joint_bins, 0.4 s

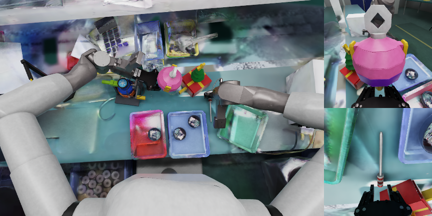R joints 95 46 -127 -104 -38 -16 49, 427 -207 35, 31 -1 -95, 2 100 0, 34. L joints -90 34 125 -70 -80 -26 -62, 425 17 177, -24 -90 -36, -97 26 0, 20. Camera 138 3 855, 27 4 -96, 1 -100 -4

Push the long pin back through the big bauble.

124 127 129 131 125 129 126 123 128 128 128 128 128 128 128 0
